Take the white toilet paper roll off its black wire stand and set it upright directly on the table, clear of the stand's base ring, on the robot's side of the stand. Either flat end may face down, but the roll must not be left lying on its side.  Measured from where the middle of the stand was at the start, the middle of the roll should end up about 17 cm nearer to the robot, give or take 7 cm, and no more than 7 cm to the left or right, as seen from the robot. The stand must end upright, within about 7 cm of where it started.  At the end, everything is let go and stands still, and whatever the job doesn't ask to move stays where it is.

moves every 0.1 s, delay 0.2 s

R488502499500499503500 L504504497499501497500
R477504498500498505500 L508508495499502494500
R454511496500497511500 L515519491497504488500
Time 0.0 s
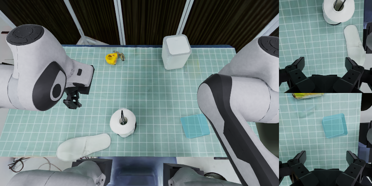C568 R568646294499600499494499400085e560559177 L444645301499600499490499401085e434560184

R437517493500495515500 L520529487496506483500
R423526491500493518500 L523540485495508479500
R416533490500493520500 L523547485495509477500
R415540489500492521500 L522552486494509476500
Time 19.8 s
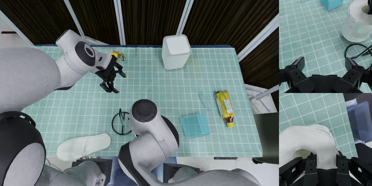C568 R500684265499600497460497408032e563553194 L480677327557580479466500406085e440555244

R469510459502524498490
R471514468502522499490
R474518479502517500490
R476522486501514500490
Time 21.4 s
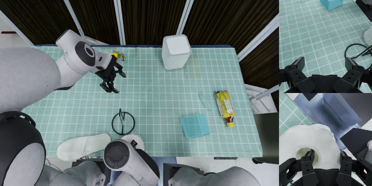C568 R486693246499600500430500428062e557553195 L480677327557580479466500406085e440555244

R496506501
R497505501e491500505
R498504501e493500503
hold
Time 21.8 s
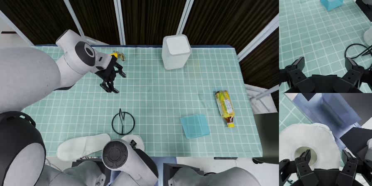C568 R485694246500600500429499429066e555553196 L480677327557580479466500406085e440555244

hold
hold
R502498500
R502494500
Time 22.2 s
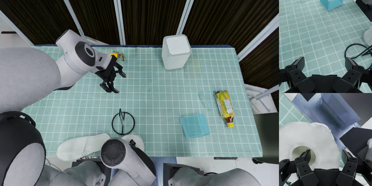C568 R484695246500600499429499430066e554553197 L480677327557580479466500406085e440555244

R502490500
R502478500
R503467500
R504450501
R505437501
R507430502503499502500
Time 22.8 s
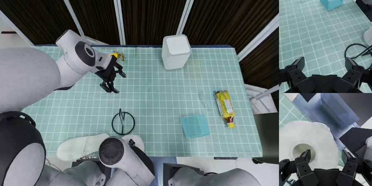C568 R483690246501600498428499430066e556554193 L480677327557580479466500406085e440555244

R509428503503498502500
R511439502503498502500
R512450502
R512465500
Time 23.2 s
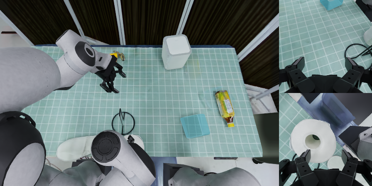C568 R483672249500600499428499431066e565557182 L480677327557580479466500406085e440555244

R511477498
R510486497
R509490496
R509492496
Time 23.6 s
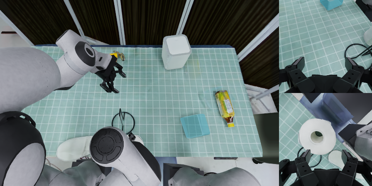C568 R484665250499600500428499431066e569560176 L480677327557580479466500406085e440555244

R509492496
R509492496
R509492496
R507492497
R505494497
